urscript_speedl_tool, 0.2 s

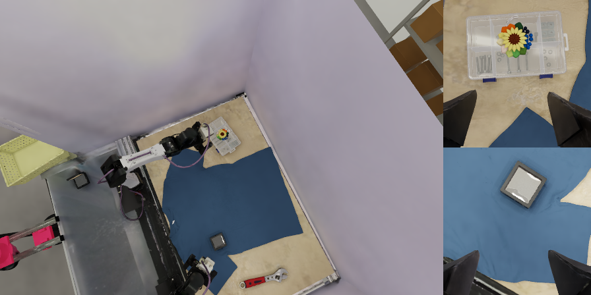R -94 1186 -283, 34 79 50, 83 0 -56, 88. L -85 1168 326, 67 62 41, 51 1 -86, 88. Camera 1313, 0 97 23, 100 0 0

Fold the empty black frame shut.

speedl(in_tool([0.000, 0.000, 0.000, 0.00, 0.00, 0.00]), a=5) # right
rq_move(0) # right
speedl(in_tool([0.000, 0.000, 0.000, 0.00, 0.00, 0.00]), a=5) # left
rq_move(1) # left
